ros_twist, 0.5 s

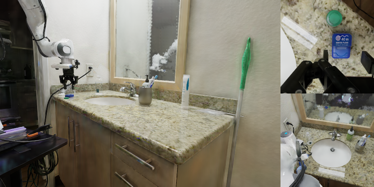R 524 80 64, 0 0 -100, -21 98 0, 61. Camera -289 -828 204, 91 38 -14, 39 -92 3

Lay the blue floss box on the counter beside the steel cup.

twist: {linear: {x: 0.002, y: 0.002, z: -0.076}, angular: {x: 0.00, y: 0.00, z: 0.02}}
gripper: {position: 0.061}
